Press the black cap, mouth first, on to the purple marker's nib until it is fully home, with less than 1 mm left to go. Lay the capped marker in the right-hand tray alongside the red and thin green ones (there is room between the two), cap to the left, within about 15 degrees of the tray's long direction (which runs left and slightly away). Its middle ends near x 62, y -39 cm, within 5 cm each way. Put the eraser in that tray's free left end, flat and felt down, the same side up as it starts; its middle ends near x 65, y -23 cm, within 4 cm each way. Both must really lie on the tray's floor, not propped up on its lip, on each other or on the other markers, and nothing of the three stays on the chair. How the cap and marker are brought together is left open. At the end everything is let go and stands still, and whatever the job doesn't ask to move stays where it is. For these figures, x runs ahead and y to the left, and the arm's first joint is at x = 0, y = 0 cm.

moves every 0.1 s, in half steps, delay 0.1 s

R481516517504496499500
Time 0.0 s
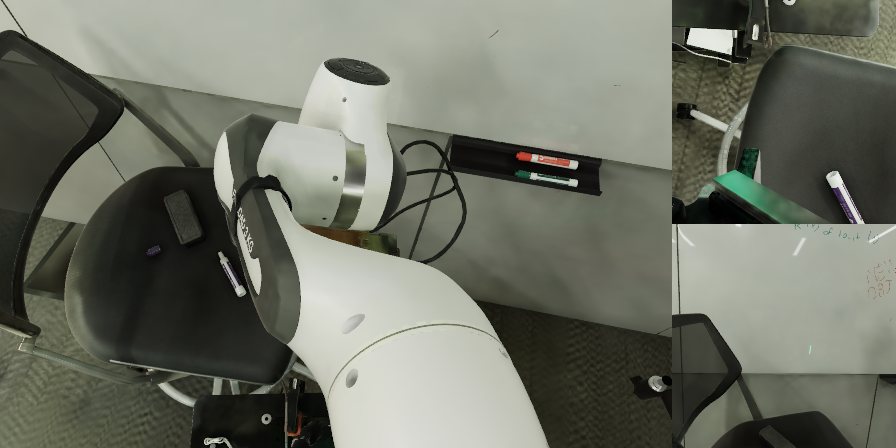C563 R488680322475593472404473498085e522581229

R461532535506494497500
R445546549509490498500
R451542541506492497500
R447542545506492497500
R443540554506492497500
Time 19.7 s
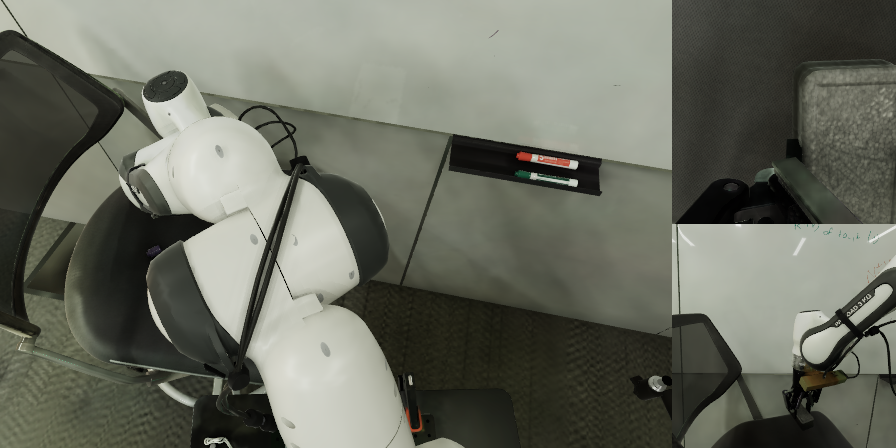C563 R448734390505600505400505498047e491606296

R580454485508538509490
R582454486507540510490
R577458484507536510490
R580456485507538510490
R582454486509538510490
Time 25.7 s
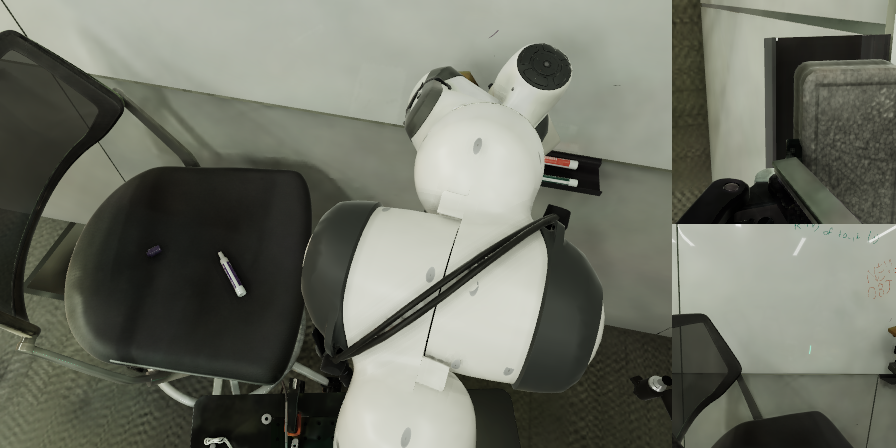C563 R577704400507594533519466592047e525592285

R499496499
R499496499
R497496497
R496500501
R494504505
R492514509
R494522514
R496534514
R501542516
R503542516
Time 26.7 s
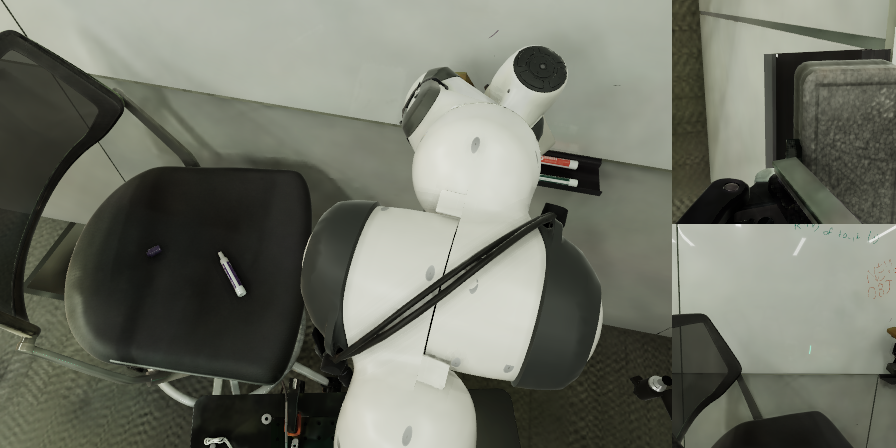C563 R575707401506594534519466592047e525593286

R505540514
R508534515
R508530515
R508526515
R508526515
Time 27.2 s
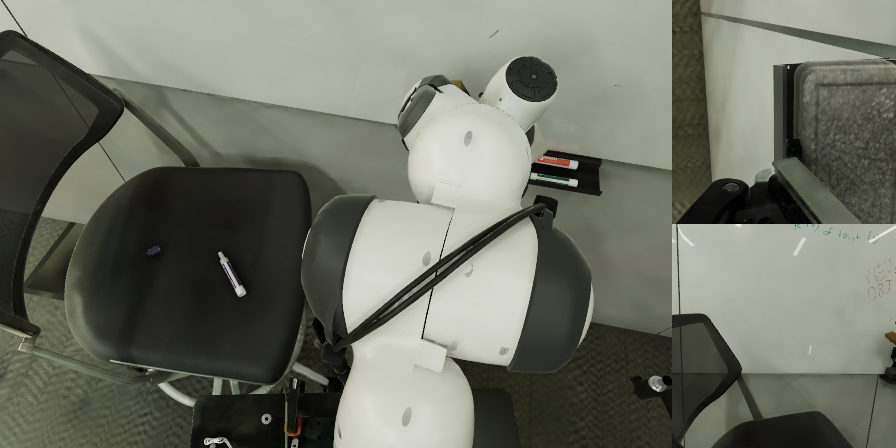C563 R575711401506594533519466592047e525594289

R508526515
R508524515
R508520515
R509516513
R509512513
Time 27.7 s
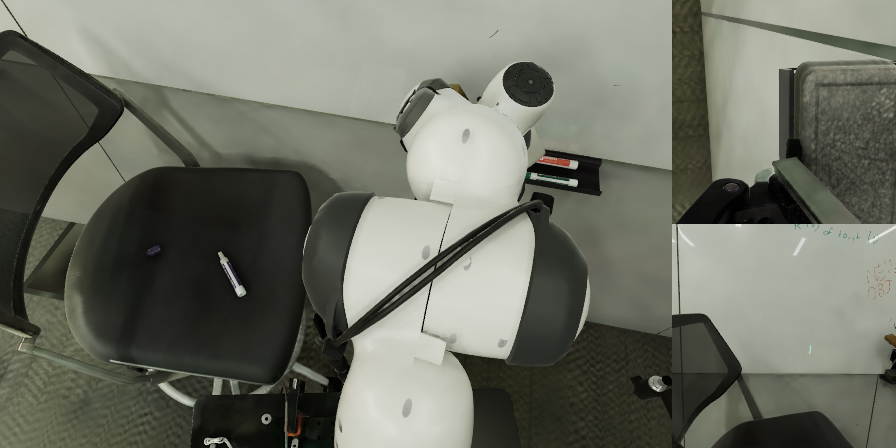C563 R575713402506594533519466592047e525595290

R509512513
R506512513
R505508512
R504504510
R503500506
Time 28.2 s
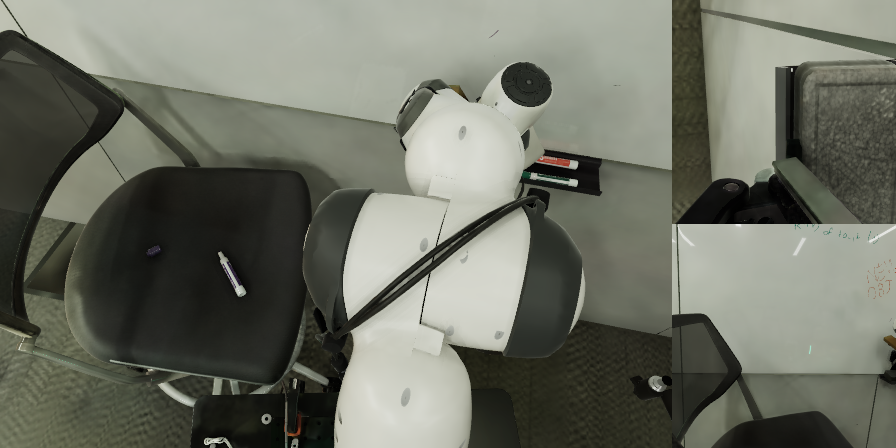C563 R576715403507594533519466592047e525596292

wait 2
R497496497
R497498497
R497498497
R497498497
R497498497
R497498497
R497498497
R497498497500500500514
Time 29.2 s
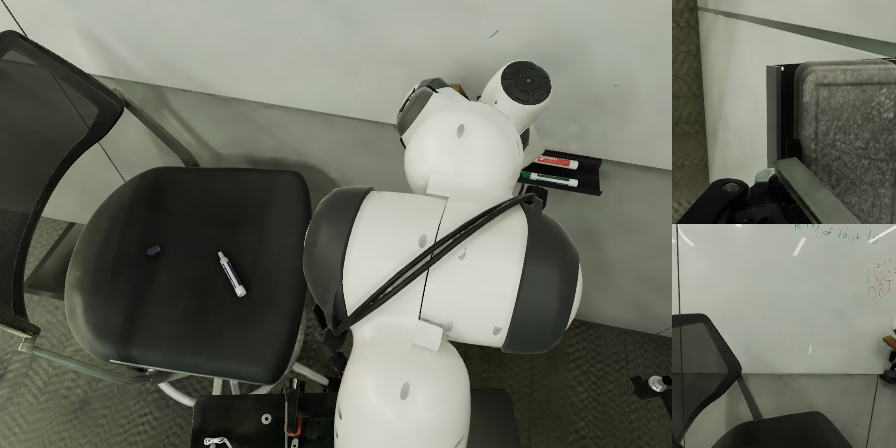C563 R576715404507594533519466592047e525597292

R497498497500500500514
R497498497500500500514
R497498497500500500510
R497498497
R497498497
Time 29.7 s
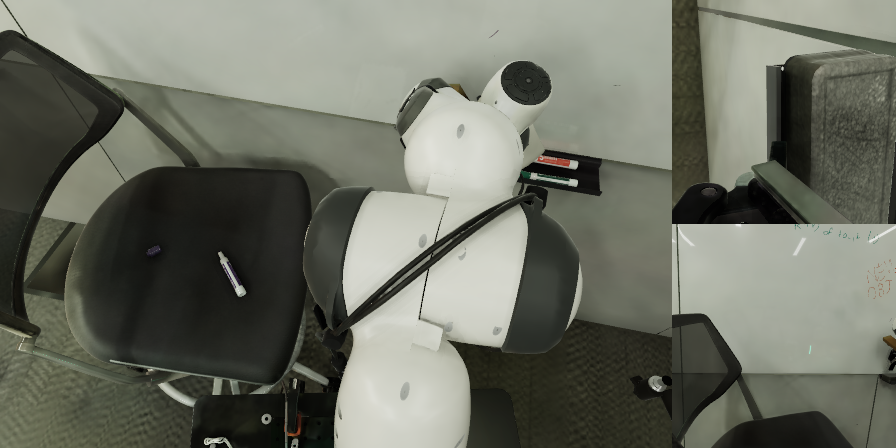C563 R576715404507594533519466592061e525596292

R497498497
R497498497
R499500496
R499500496
R499500496
R497468484
R494434473
R471420459495490494500
R448420445488480492500
R422452443481470488500
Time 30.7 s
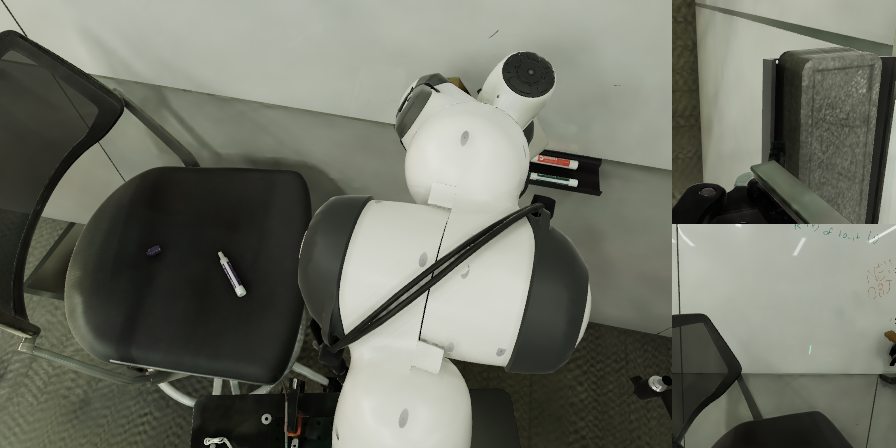C563 R571704400508594532510467594061e523592285

R411484448477464486500
R436504461482474489500
R441516467481474488500
R442520468480470486500
R459514475484476488500
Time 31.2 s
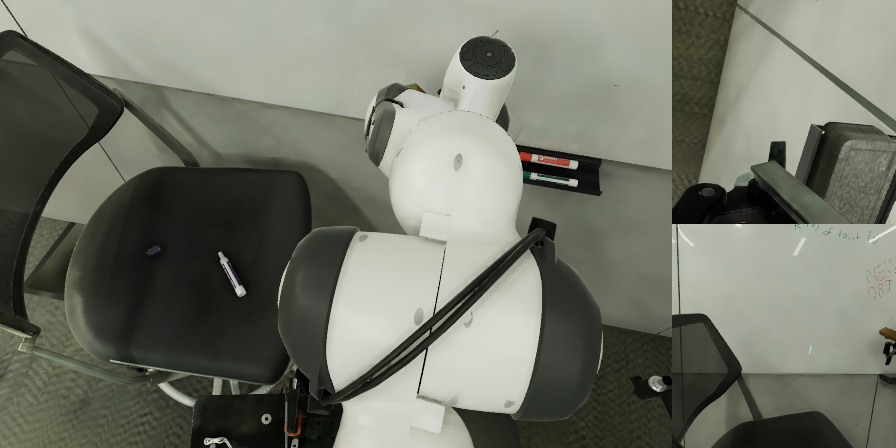C563 R557704394509597524489477597061e521588279

R448512474484472488495
R441512473480468486494
R455508476482474489495
R446510476482468489500
R440512475479464489500
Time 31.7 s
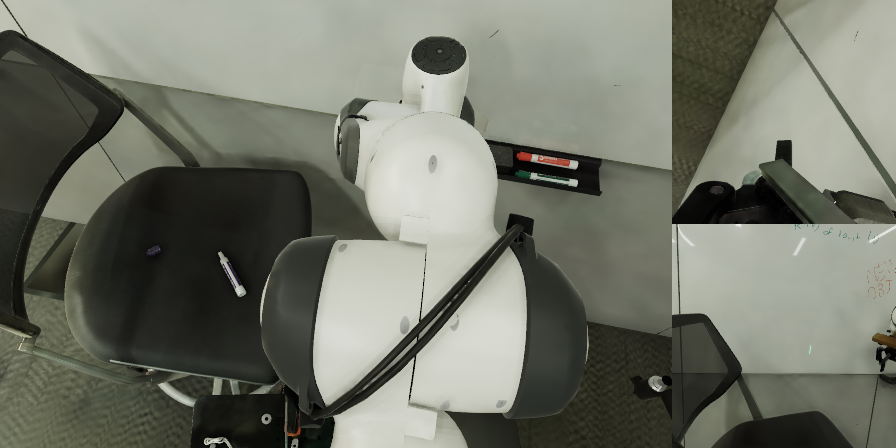C563 R546707390511598516471488595056e518587278

R454508479484470491500
R446510479481466490500
R439512477478462490500
R454508482482468492500
R447508483481466490500
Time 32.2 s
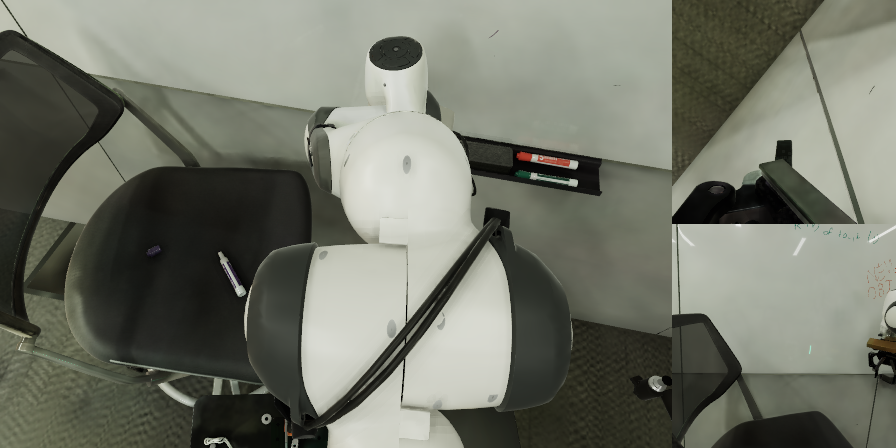C563 R533711386513599508452500587056e516587278

R441510483478462490500
R457506488482468492500
R449508492479466492495
R444510491478460490495
R459508499482468492500
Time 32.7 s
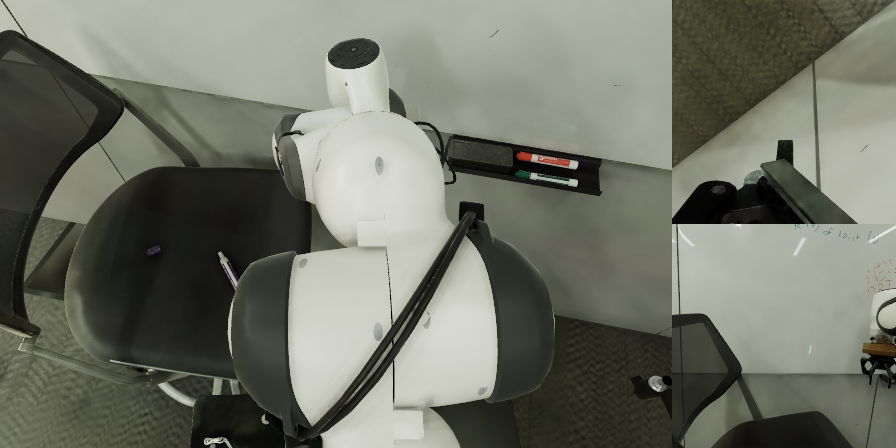C563 R521712380514599499434510575051e513588278

R450514499479466492500
R445520498476462492500
R460518503482468492500
R450522504479466492500
R445524501478462493500
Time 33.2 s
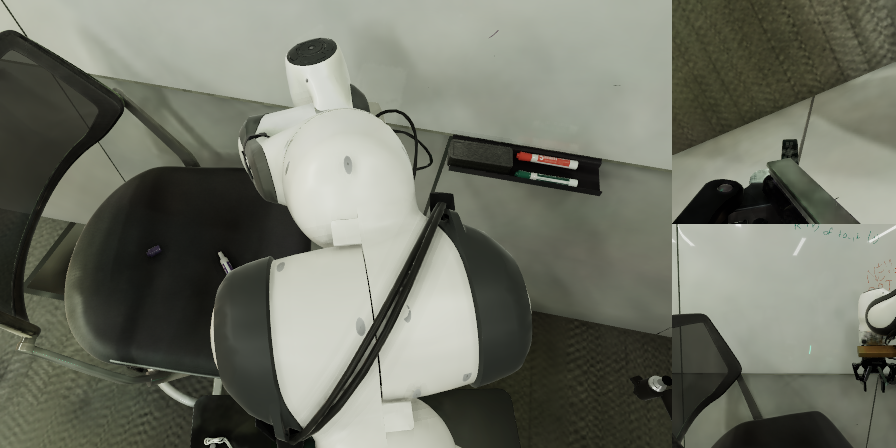C563 R509714376516598492421518558051e510589279

R459520508481468493500
R449520506479466495500
R440522502475462496500
R454520506479470497500
R443524505477468499495
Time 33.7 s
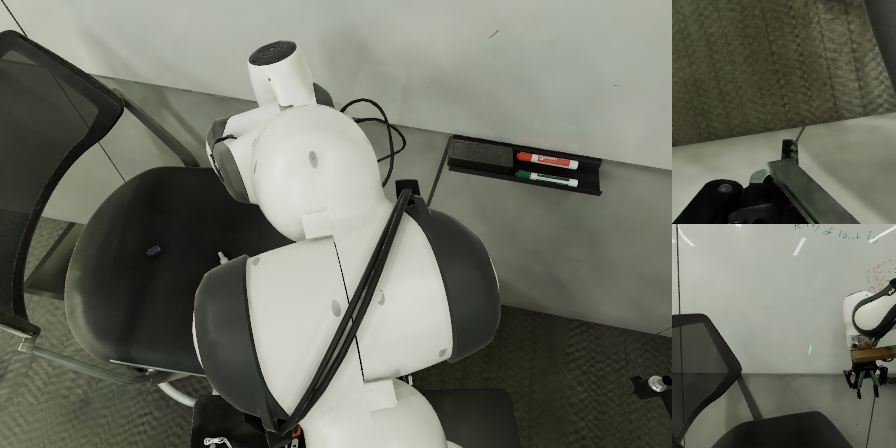C563 R497717372520597484410524537051e506591282

R436526504476464500495
R447524507479472500495
R437528505477470502500
R429532502473466503500
R443528505477472502500
